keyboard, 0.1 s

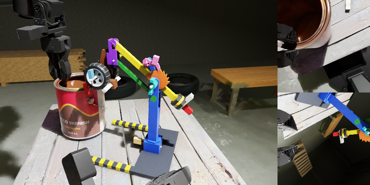R 88 334 325, 69 12 72, 56 -71 -42, 33. L -281 276 701, -2 100 1, -96 -2 29, 15. Camera 467, 0 41 91, 100 0 0

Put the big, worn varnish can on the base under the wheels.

L> d2 f1 s5 x15
